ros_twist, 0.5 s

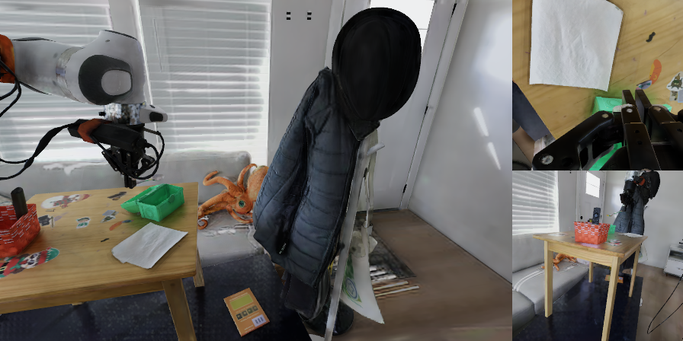R 576 -74 174, 5 16 -99, 14 98 17, 7. Camera 0 -419 463, 92 2 -39, 3 -100 1

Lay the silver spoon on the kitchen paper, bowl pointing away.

twist: {linear: {x: -0.085, y: -0.064, z: -0.025}, angular: {x: 0.00, y: -0.20, z: 0.42}}
gripper: {position: 0.000}
